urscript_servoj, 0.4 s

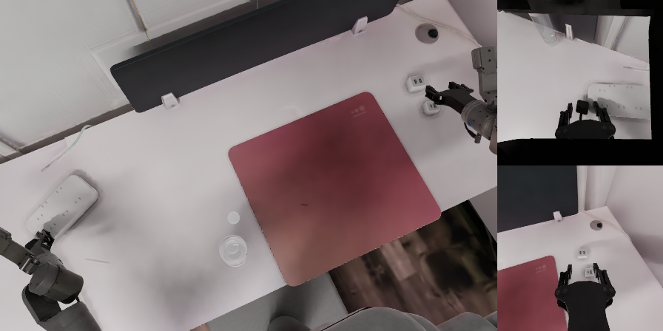R joints -15 91 -28 -89 102 0 -10, 442 -573 134, 72 -18 -66, -24 -97 0, 53. L joints -4 21 -9 -87 -46 44 37, 480 494 57, 57 42 -71, 59 -81 -1, 53. Camera 190 53 1038, 27 -11 -96, -39 -92 0
servoj([-0.2569, 1.5868, -0.4837, -1.5502, 1.7732, 0.0015, -0.1665]) # right
rq_move(69) # right
servoj([-0.0718, 0.3711, -0.1575, -1.5239, -0.8010, 0.7695, 0.6394]) # left
rq_move(69) # left

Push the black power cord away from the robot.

rq_move(65) # right
servoj([-0.0340, 0.3280, -0.2322, -1.7355, -0.8625, 0.9285, 0.7626]) # left
rq_move(64) # left
